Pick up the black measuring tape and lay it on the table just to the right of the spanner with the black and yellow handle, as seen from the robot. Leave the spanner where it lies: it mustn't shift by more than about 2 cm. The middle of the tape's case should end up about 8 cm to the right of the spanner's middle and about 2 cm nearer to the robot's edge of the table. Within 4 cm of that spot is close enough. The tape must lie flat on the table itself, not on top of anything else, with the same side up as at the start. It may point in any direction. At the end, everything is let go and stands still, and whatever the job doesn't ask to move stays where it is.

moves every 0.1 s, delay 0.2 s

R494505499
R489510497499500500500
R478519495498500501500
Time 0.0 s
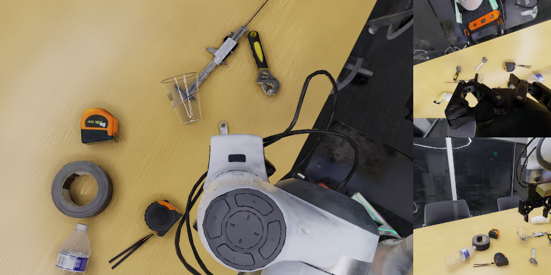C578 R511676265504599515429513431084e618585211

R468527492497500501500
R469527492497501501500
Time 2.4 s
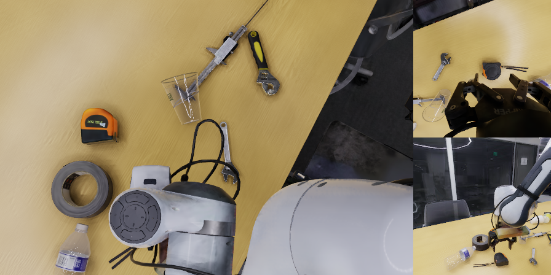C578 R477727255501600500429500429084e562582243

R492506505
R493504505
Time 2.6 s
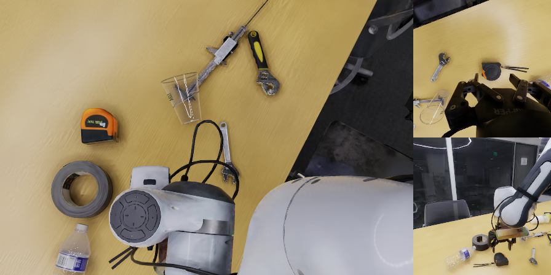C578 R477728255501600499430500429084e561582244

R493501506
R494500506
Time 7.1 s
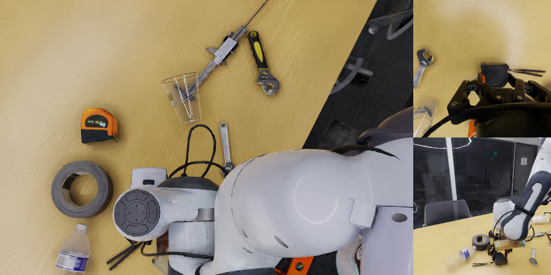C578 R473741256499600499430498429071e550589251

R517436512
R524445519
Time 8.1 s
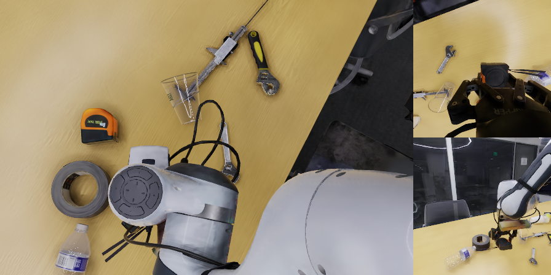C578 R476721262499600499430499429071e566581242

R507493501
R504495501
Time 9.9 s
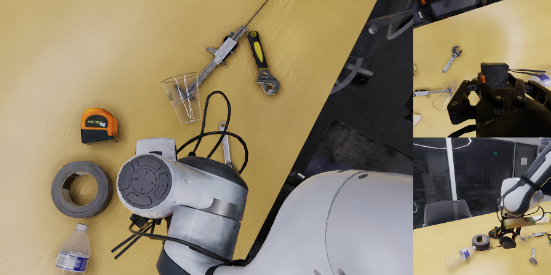C578 R481719268500600499434499425071e570579241

R531489536501491500490
R533487537501490500490
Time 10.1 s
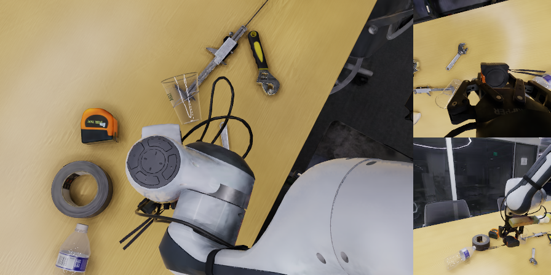C578 R484719274500600498437499423071e571579242

R527488528501493500490
R528489528502493500490
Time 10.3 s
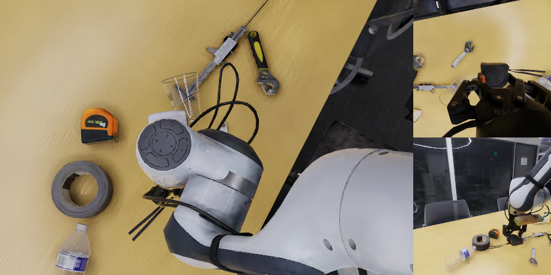C578 R488718279500600498441498419071e572579242

R529489529501492500490
R532489533501490500490
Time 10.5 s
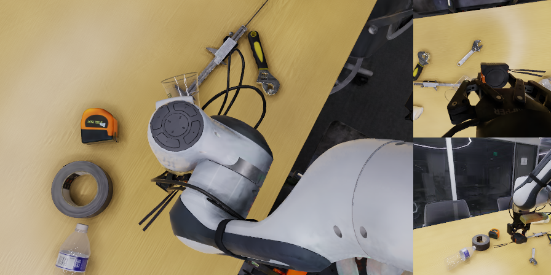C578 R491717284500600498443499418071e574579242

R527490526501493500490
R527491528501493500490
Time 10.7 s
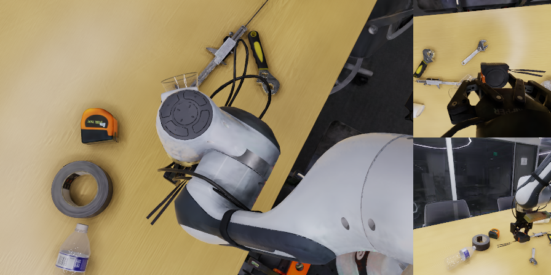C578 R495717289500600499448499415071e575578242

R528491529501492500490
R531491533501490500490
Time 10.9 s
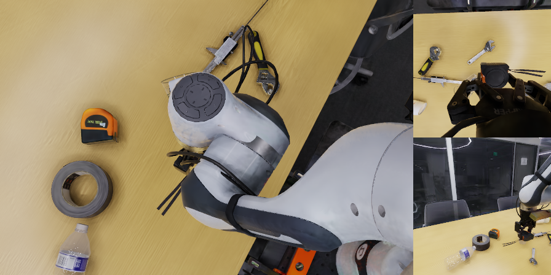C578 R498716294500600499450499413071e576578242

R526491526501493500490
R526491528501493500490
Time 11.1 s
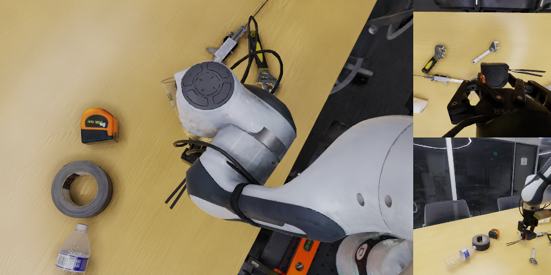C578 R502715298500600499455499411071e577578243

R527491529501492500490
R529491534501490500490
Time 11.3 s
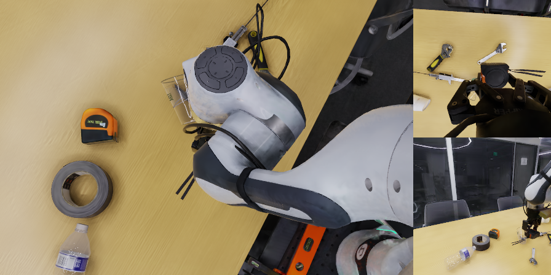C578 R505715303500600499458499409071e578578243

R524492528500493500490
R524492530500492500490
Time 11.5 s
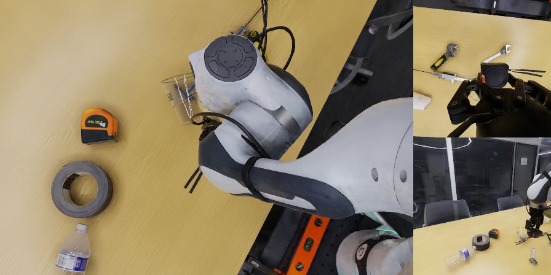C578 R509715307500600499462499408071e579578244

R523492532500492500490
R525492537500490500490
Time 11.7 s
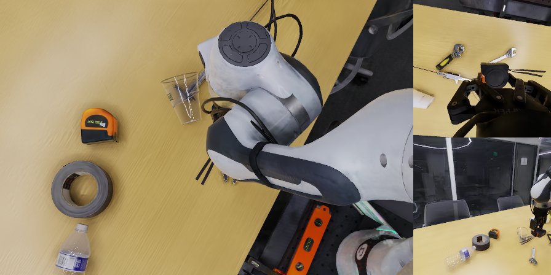C578 R513715312500600499465499406071e580578244

R519493530500493500490
R520496533500493499490
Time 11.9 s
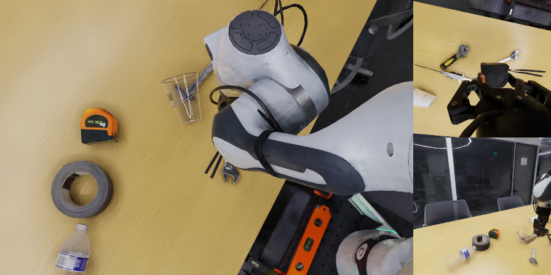C578 R516714316499600499470499405071e580578245

R520498535500492499490
R523500540500490499490
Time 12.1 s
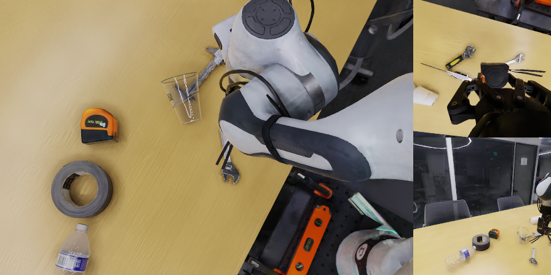C578 R520713321499600499473499404071e581578246

R519501534500493499490
R520503536500493499490
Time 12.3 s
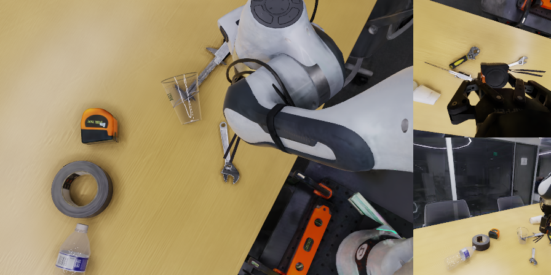C578 R523713325499600500478500403071e581578247

R521504537500492499490
R524504541500490499490
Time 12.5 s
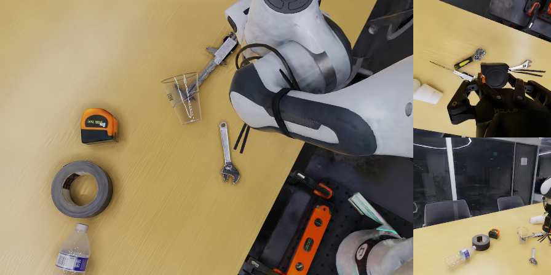C578 R526713330499600500481500402071e581579249

R519503534499493499490
R519504536499493499490
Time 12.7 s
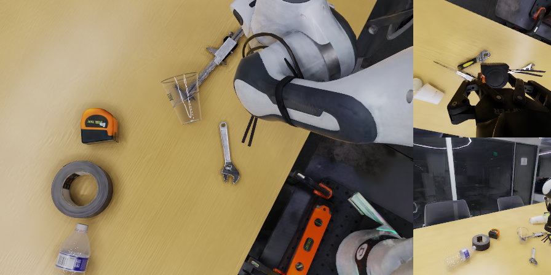C578 R530714335499600500486500401071e580579251

R520504538499492499490
R523505542500490499490
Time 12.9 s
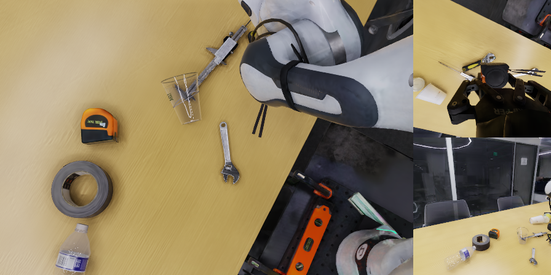C578 R533714339500600500489500401071e580580254

R518504535500493499490
R519510535499493499490
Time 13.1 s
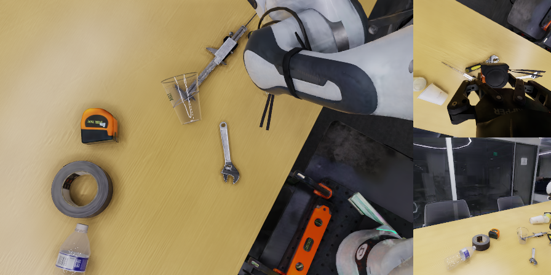C578 R536715344500600500494500400071e579581256

R519515536499492500490
R522519539499491500490
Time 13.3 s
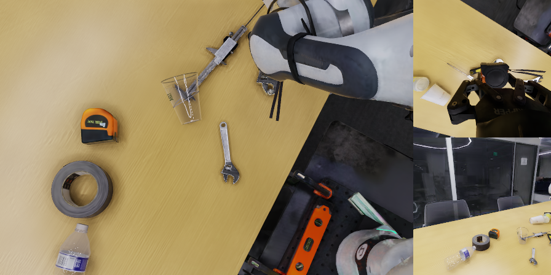C578 R539715348500600500497500400071e578582259

R517516532500493499490
R514524529500496499490
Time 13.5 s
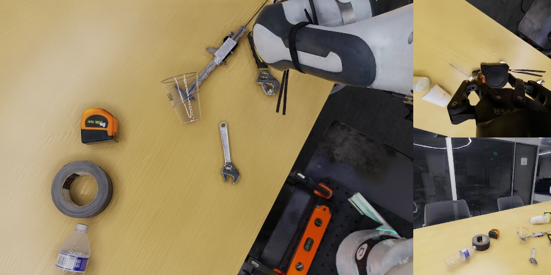C578 R542718352499600499502499400071e577583262

R510532526
R506538522
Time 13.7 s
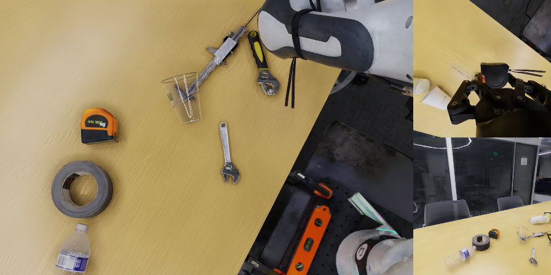C578 R545720356500600498504498400071e576585266

R504542519
R502532515
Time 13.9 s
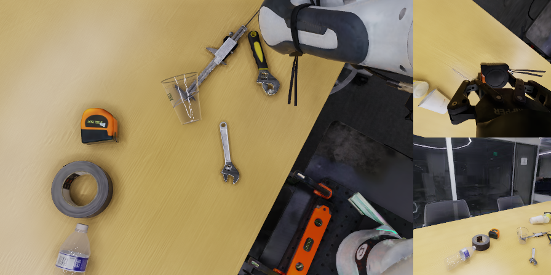C578 R547725358500600498505498400071e575587270

R499529512
R498524511
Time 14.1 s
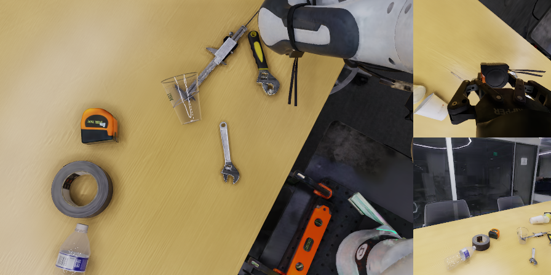C578 R548731358500600497505497400071e574589273

R497521511
R497516510
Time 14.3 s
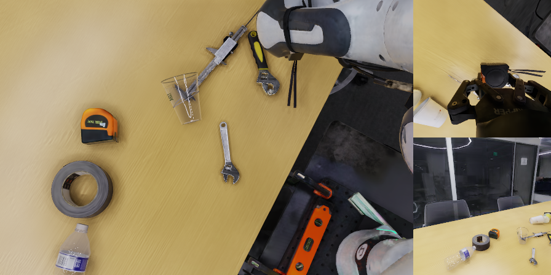C578 R548735359501600497505497400071e572591276

R498514510
R498513510
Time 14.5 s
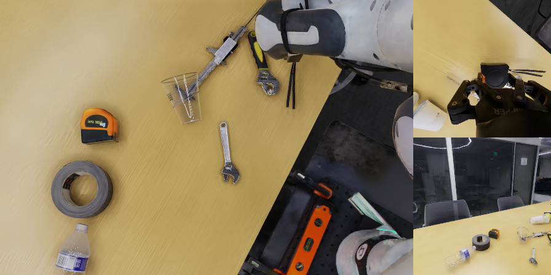C578 R548738359501600497505497400071e571592277

R498512509
R498512509
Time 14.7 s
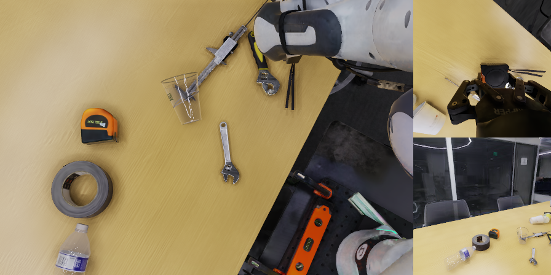C578 R548739359501600497505497400071e571593279

R498512509
R498512509
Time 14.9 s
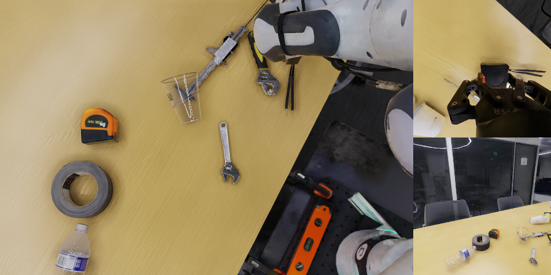C578 R548741359501600497505497400071e571594279

R498511509
R498508509
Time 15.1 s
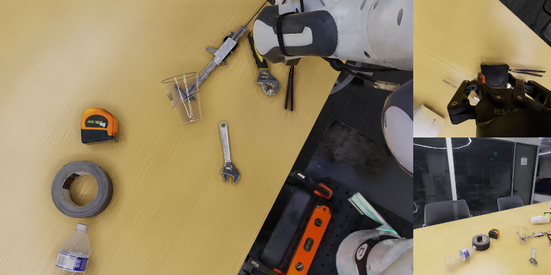C578 R548742359501600497505497400071e570595280

R498505509
R498503509
